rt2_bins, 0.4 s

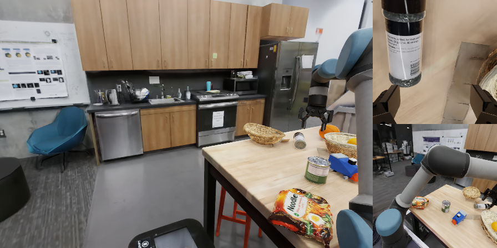R 514 -423 105, -18 29 -94, -77 -64 -5, 68. Camera 76 510 399, 84 -45 -30, -48 -88 -2

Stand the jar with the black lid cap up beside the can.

0 132 132 126 128 131 126 52
